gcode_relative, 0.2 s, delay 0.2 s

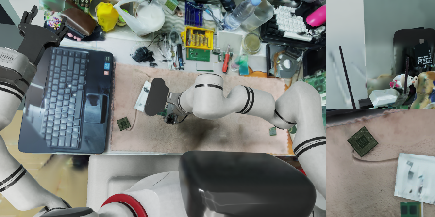R 238 -10 63, -1 0 -100, 98 -21 -1, 31. L 428 336 233, 94 -24 -25, -26 -97 -2, 63. Camera 133 201 858, 14 -24 -96, 2 -97 24

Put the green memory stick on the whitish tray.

T1 G91 G1 X3.4 Y2.4 Z-0.3 A0.2 B0.1 C-1.7 S20.7
